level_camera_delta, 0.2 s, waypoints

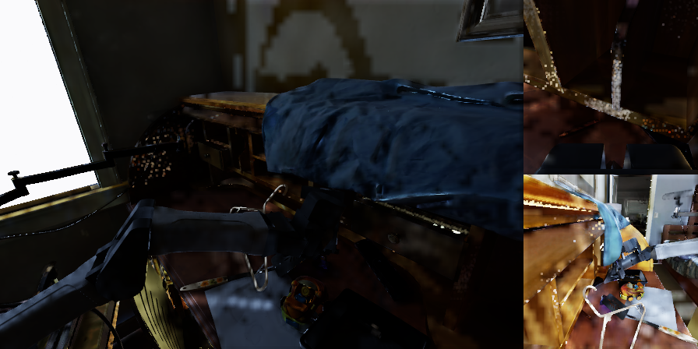R 138 416 536, 42 35 83, 89 1 -46, 0. Camera 517, -3 38 92, 100 7 0

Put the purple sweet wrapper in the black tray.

R499535506498503508500
